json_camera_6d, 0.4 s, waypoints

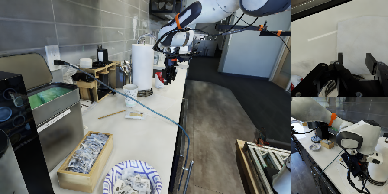R 139 -90 948, -5 92 38, -57 29 -77, 47. Camera 403, 6 -91 -40
{"arm": {"position": [0.139, -0.090, 0.948], "rotation": [0.817, 0.259, -0.514, -0.574, 0.285, -0.768], "gripper": 0.047}}

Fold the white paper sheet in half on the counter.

{"arm": {"position": [0.147, -0.001, 1.000], "rotation": [0.785, 0.287, -0.548, -0.616, 0.277, -0.737], "gripper": 0.047}}
